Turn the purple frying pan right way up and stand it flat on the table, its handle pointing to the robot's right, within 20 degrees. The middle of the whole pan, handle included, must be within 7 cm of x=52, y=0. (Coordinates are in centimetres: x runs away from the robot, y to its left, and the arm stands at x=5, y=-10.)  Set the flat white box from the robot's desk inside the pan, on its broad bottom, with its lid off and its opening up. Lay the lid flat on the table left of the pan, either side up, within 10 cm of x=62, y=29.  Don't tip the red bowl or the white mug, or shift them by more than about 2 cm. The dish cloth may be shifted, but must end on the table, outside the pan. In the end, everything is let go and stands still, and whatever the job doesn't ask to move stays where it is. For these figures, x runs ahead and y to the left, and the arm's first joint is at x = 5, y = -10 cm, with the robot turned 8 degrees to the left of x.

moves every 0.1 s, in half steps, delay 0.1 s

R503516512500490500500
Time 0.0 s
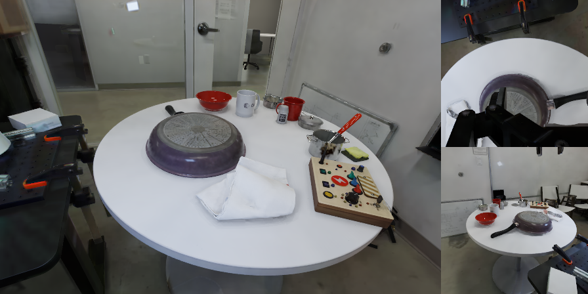C531 R426481410489598486479512597088e338413347

R509534523502482500500
R518568546504462502495
R526596563506448501495
R533622577506434503492
R536636584506426503500
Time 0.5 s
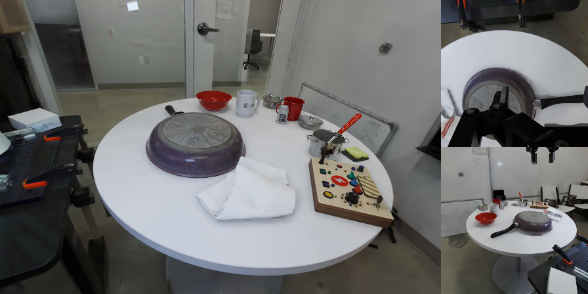C531 R428490417491599487462508592082e343412348

R541640588504422502492
R541642590504420502495
R541640592506420501492
R543640594506420503500
R543640596506418503493
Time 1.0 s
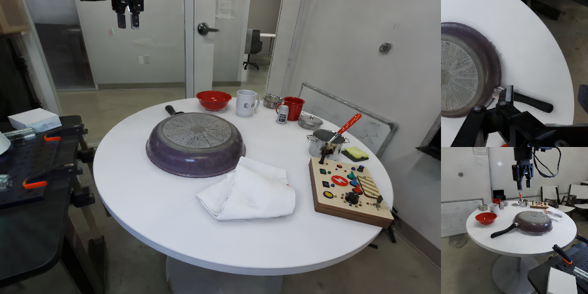C531 R434517434496599489423504564071e360409358

R544640598506418503500
R546638601506418503492
R549638605506420503500
R549638609508420503493
R549640611508420503500
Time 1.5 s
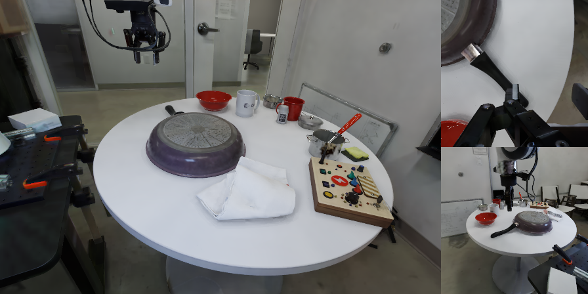C531 R440543450500600493402501518061e382414372

R549638609508422503493
R547636607508424503500
R544620598508432503494
R541604588508440501500
R535576572506454501500
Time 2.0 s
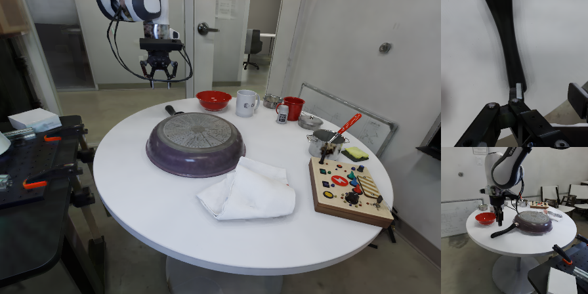C531 R446568466500600497404499471053e402427387

R529554559504466500500
R523528542504478500500
R520512530504486498500
R514500518502492498500
R512496513502494498500
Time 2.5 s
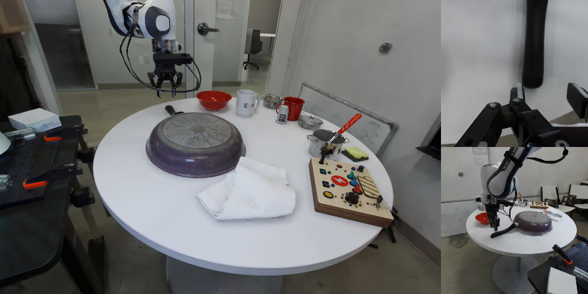C531 R449577473498600499410498456052e410436393

R509496511
R509496509
R509498507
R506500503
hold
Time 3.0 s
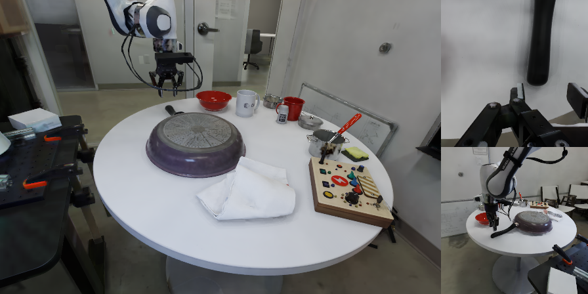C531 R450577474499600500411499454052e410437393

hold
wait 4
R500516498
R498534500
R498552500
R498564504
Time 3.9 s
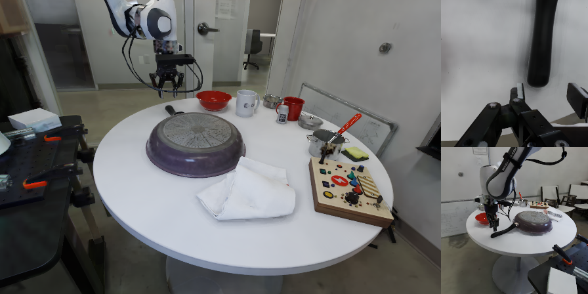C531 R450579474499600499412499453052e411438394

R503560506
R505552507502504496500
R505542509502506496500
R503534510502506496500
R503520510502504496500
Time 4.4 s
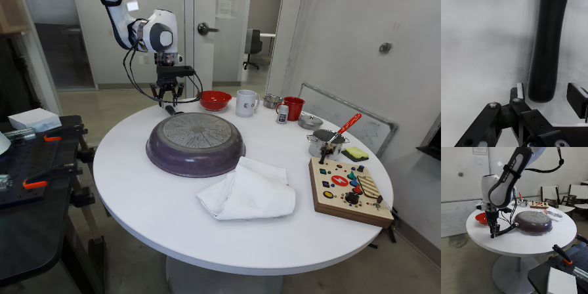C531 R449589473498600499412498452052e415444396

R505512507502504496500
R505504505502504496500
R505502505502504496500
R505502505502504496460
R502502504502504496460
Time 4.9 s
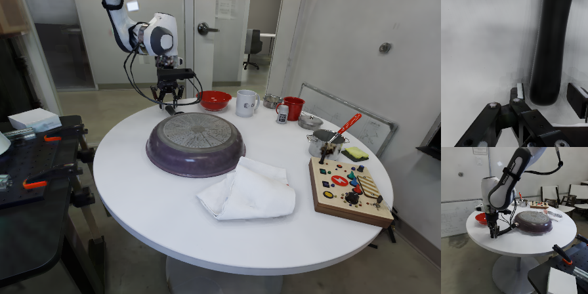C531 R449590474498600500412498452051e415445397

R502502504500504496463
R500502502500502498472
R500500500500502498482
R500500500500502500482
R500500500500502500482
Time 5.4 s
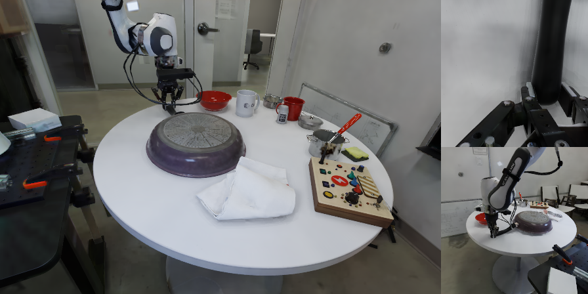C531 R450591474500600500411500454031e414445398

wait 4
R486490516
R473482529500500500490
R454480554500498500490
R440480573
R432482587500494500490
R430484593500494502490
R436486588498494502490
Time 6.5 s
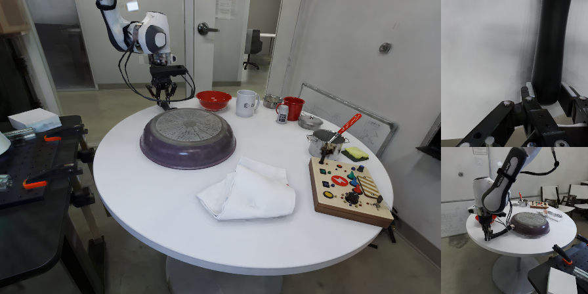C531 R441590484501600501412501453031e411446403

R442488585498494502490
R456488570
R466488556
R484490536
R494492521
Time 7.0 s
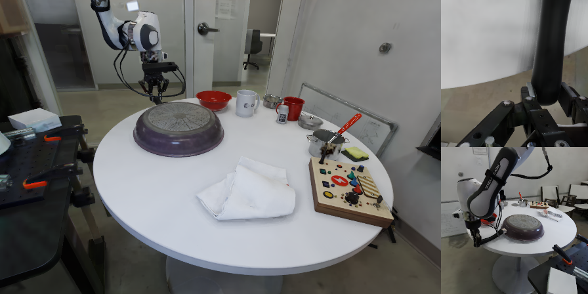C531 R430590497501600501413501451031e407450409

R501494512
R501496508
R501492508498496502520
R501490508498496502520
R501486508498496502520
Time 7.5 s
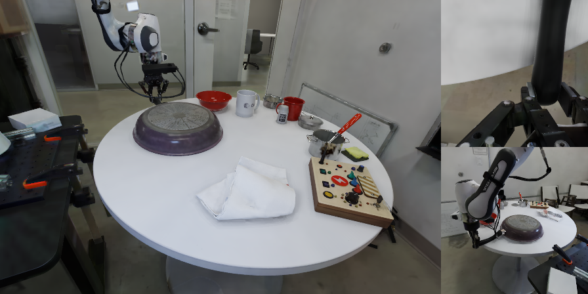C531 R430592498500600501413501451034e407451411

R500488504498496502513
R498492498
R496494496
R497494494
R500496496
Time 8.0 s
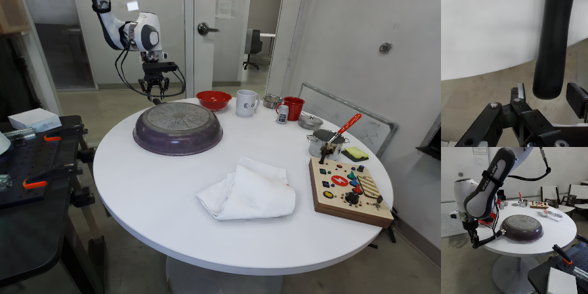C531 R430590499500600501413501451051e407451411

R502496496
R504498496
hold
hold
R500516498
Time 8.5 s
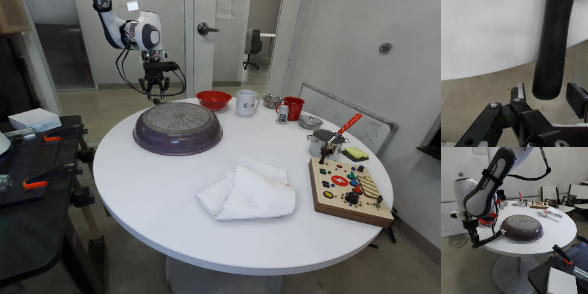C531 R430590499500600500413500450051e407452410

R500534496
R501546494
R505554495
R508542501
R511528509
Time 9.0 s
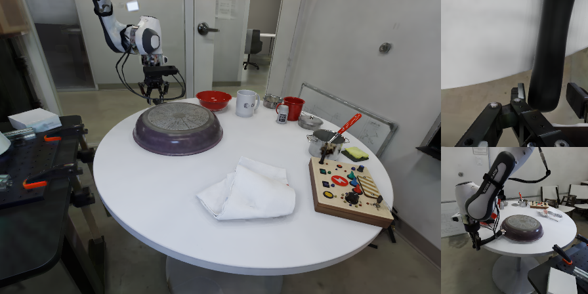C531 R429595497499600498414498449051e408454411

R509514511506502497500
R510508513506502497500
R507506511506502497500
R507506509
R505508507
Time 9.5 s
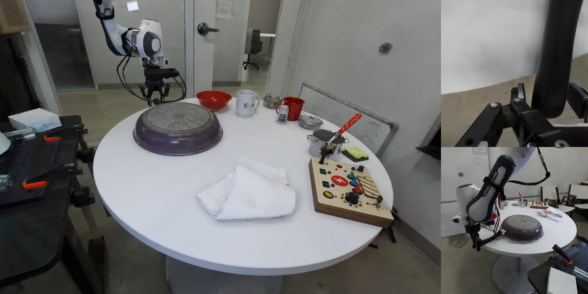C531 R430597497499600499414498450051e409455411

R502506504
R500504502
hold
hold
hold
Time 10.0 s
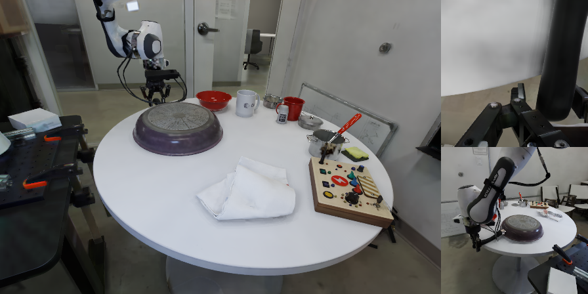C531 R431598498499600500414499450051e409456412

hold
hold
hold
hold
hold
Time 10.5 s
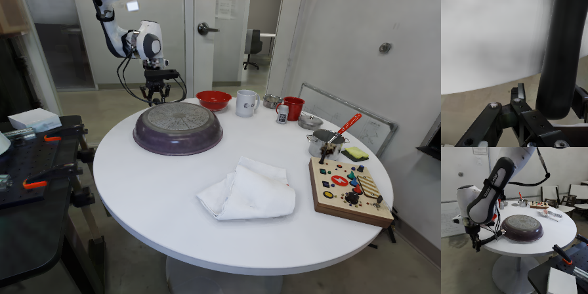C531 R431598498499600500413500450051e409456412

hold
R500498498498500500462
R500498498498500500462
R500498498498500500465
R500498498498500500474
R500498498498500500483
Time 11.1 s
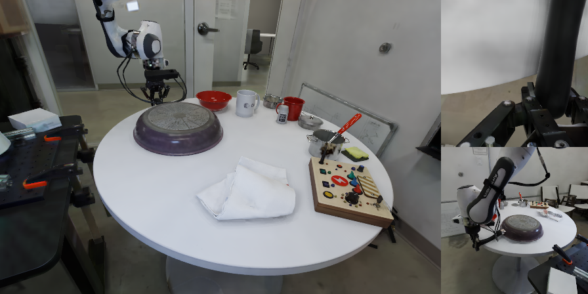C531 R431598498499600500413500450030e409456412

R500498498498500500483
R500498498498500500483
hold
hold
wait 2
R500488500
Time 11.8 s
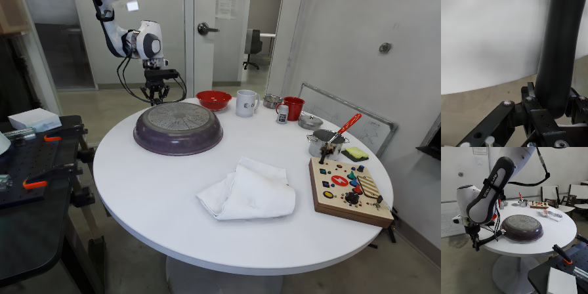C531 R430598498499600500413499450030e409456412

R502478500
R500440500
R498402500
R492352497
R483316496502498502490
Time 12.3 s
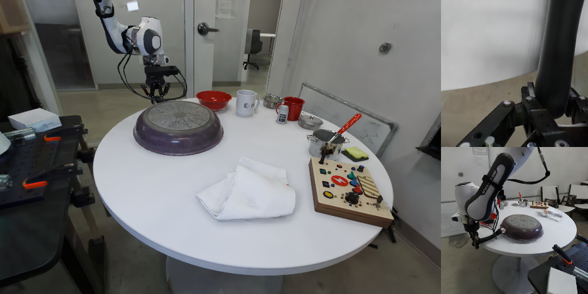C531 R432592498500600498413500450030e407453410

R473296489504496502490
R464290482504492502490
R457294477502490504490
R455300473502490504490
R455304475502490504490
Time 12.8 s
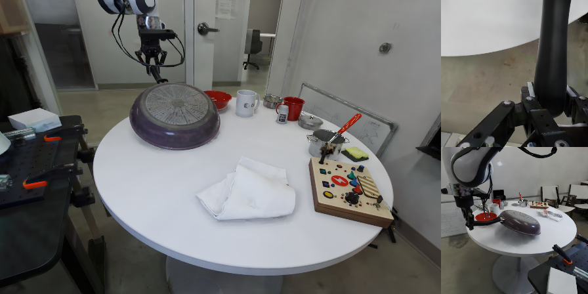C531 R429558500501600498414500450031e400435400

R455308479504490502490
R456310483504490502490
R454312487504488502490
R455310495504490504490
R458310505504490504490
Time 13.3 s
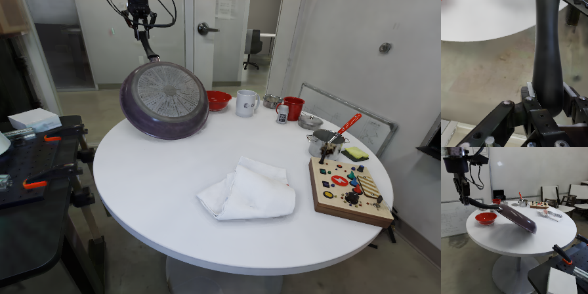C531 R421523498501600498416500446031e389422389

R475308509504494504490
R487310512506498503490
R524330479507504505490
R552352446507506505490
R578388406507508505490
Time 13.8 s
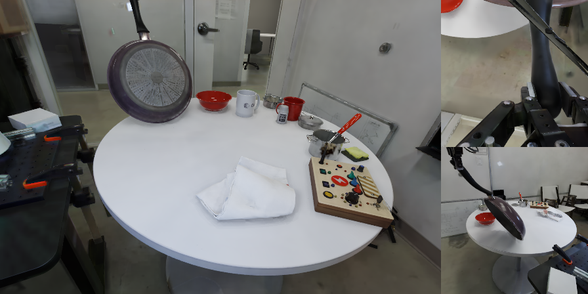C531 R419489495502600497415500447031e382416382

R592416378507508505490
R594444358506508503490
R589462347506506501490
R580480338506506501490
R571492333508506501490
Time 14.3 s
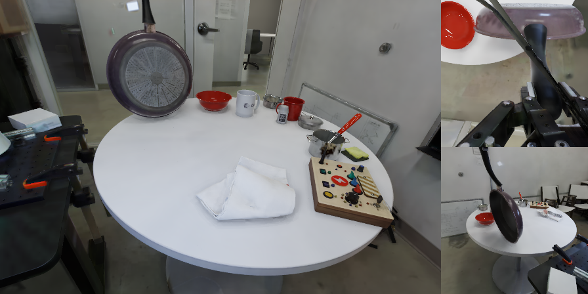C531 R438476472499600498411498455031e376412371

R564504329510506501490
R562516328512506501490
R559526330514506500490
R557534334516506500490
R555542336520506500490
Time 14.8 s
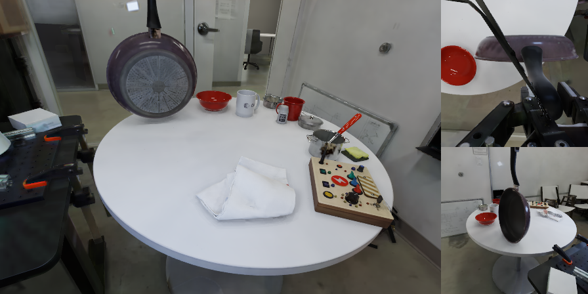C531 R452475439496600500408497461031e365409360

R553548339522504499490
R552556343524504501490
R550562345526504499490
R549572351526504499490
R549578353528504499490
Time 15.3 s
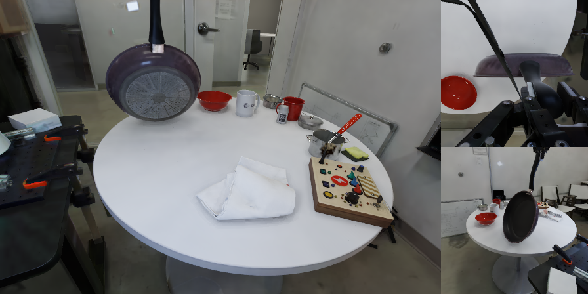C531 R462484407491599510406495465031e358409352

R550590359528502499490
R551598365528500499490
R552614375528500499490
R555628385526500501490
R553648403524500501490
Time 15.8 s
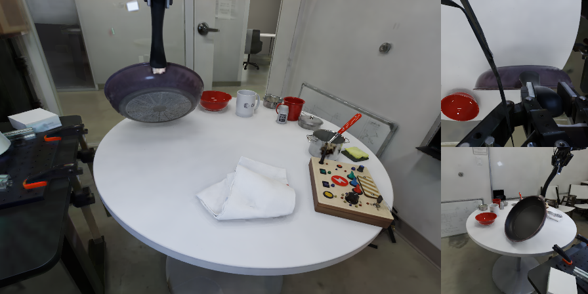C531 R469500378488596525406497467031e361409348

R549666420524500501490
R545682436520498502490
R540690443516498500490
R536694449512500499490
R534694450508500497490
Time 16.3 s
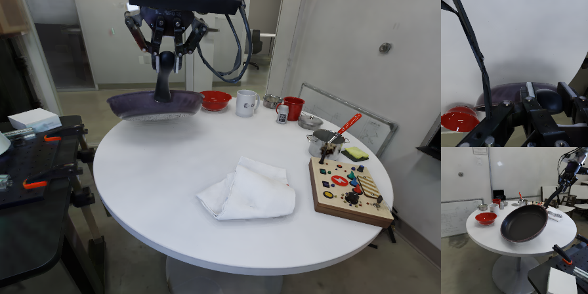C531 R474528362484591538406497467031e380411349

R531680456504500496490
R528668461
R527642469499500494490
R527620475501500492490
R526594481501500492490
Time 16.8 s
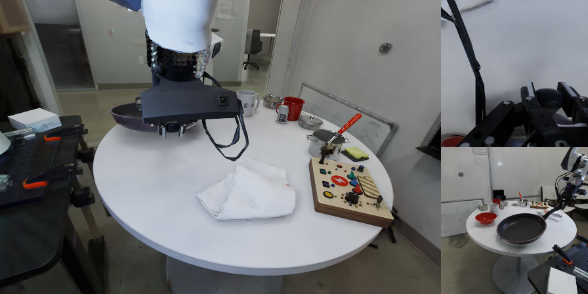C531 R476559356483590540405497468031e402419353

R522576485501500492490
R521560487501500494490
R519550490501500494490
R519544490501502494490
R517540490501502492490
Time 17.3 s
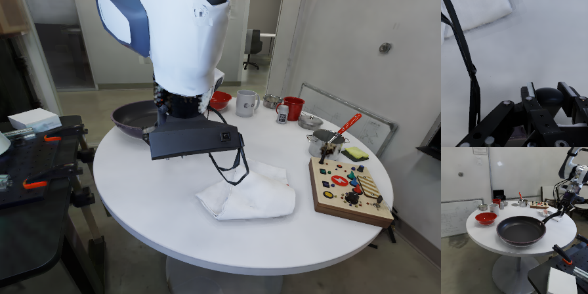C531 R477571354483590540406497467031e411425354

R515538490499502492490
R513536490499502492490
R513528492501502494490e514512478
R511520493501502494490e510508479
R511514491501502494490
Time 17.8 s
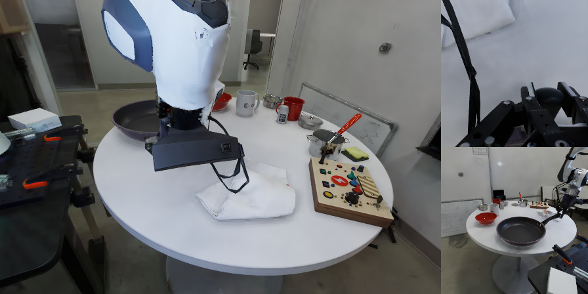C531 R478575354483590540406497467031e415427354

R511508489499502494490
R513506488499502494490
R513506488499502492490
R511506489499502494490
R509504487
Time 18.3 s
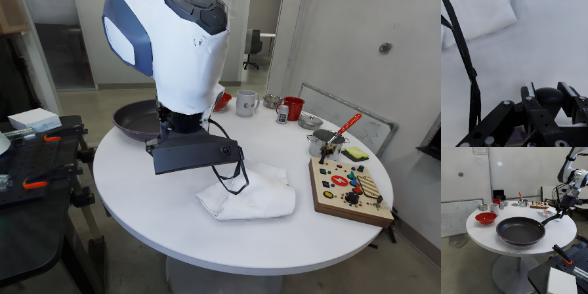C531 R478576354484590541406498467031e415428352

R507502489
R505500493
hold
hold
hold
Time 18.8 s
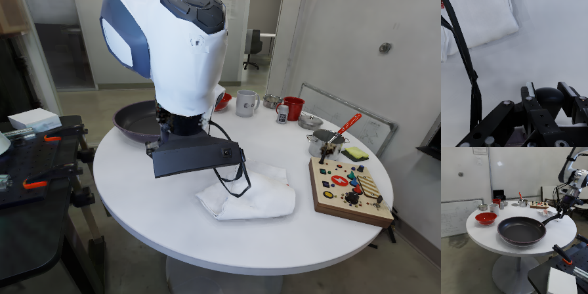C531 R480577353486591540405499468031e415428351

hold
R498500502500500500520
R498500502500500500520
R498500502500500500520
R494500503500498502513
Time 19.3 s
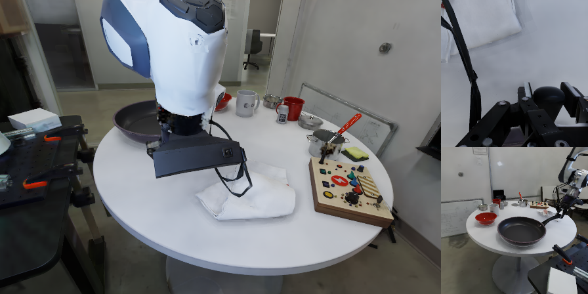C531 R480576353487591540405501468042e415428351

R490502503
R490502503
R490502503
R490502503
R490502503
R492502503
R494500501
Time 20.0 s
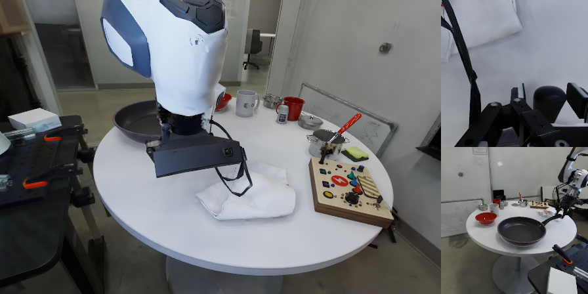C531 R480577353487591540405500468051e415428351

R496500498
R501480488
R503458477
R502418482496500498500
R499382492494502497500
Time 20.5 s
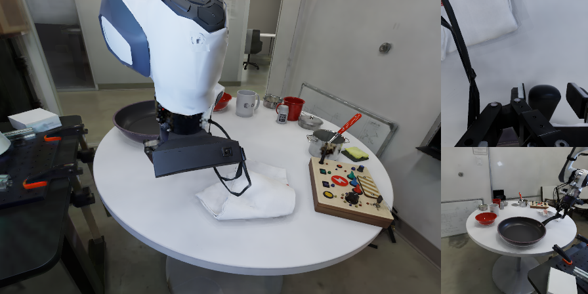C531 R479575352485590540406499466051e414427351

R474396549485500492506
R442424604479498488506
R414458643472498487510
R402480659468496484505
R402488657468496482509
